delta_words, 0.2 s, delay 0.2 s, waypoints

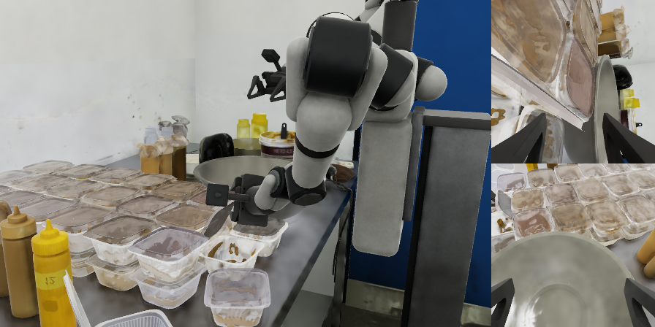R 49 144 1336, -62 48 -63, -71 0 70, 89. L -19 327 916, -50 32 80, 7 -91 40, 45. Camera 486, 0 25 97, 100 -2 0

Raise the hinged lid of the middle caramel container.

R near 1 tipaway 0 open 1 L left 6 up 5 away 4 tipnear 1 cw 1 close 1
